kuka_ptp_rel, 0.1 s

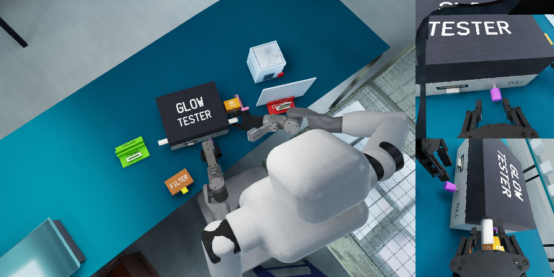R joints 21 53 -69 -103 -10 3 -1, 383 -49 111, 55 70 -45, 70 -9 71, 39. L joints 35 6 18 -115 -7 25 7, 330 92 66, 77 -23 -59, -20 -97 12, 38. Camera 64 237 1263, 24 -12 -96, -43 -90 1

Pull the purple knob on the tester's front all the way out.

R: GRIP(40.4)
L: PTP_REL {A1 -0.16, A2 0.90, A3 0.01, A4 0.17, A5 -2.23, A6 -0.51, A7 0.26}
L: GRIP(38.9)
